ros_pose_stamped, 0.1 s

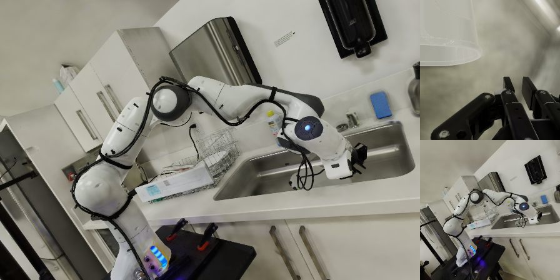R 586 -507 104, 66 2 -75, 60 -62 51, 18. Camera -199 -807 555, 63 75 -17, 63 -63 -46
pose: {position: {x: 0.5860, y: -0.5067, z: 0.1039}, orientation: {x: 0.841, y: 0.411, z: 0.319, w: 0.145}}
gripper: {position: 0.0184}

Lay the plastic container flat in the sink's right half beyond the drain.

pose: {position: {x: 0.5714, y: -0.4805, z: 0.0909}, orientation: {x: 0.819, y: 0.453, z: 0.329, w: 0.123}}
gripper: {position: 0.0456}
